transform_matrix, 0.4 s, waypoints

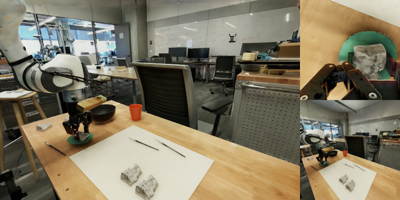R 466 160 35, 0 0 -100, -94 -35 0, 49. Camera 240 -468 387, 70 64 -31, 67 -74 -2
matrix: 0.352 -0.936 0.002 0.466 -0.936 -0.352 0.004 0.160 -0.003 -0.004 -1.000 0.035; gripper: 0.049

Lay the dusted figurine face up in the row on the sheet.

matrix: 0.352 -0.936 -0.001 0.464 -0.936 -0.352 0.003 0.161 -0.003 0.000 -1.000 0.069; gripper: 0.009
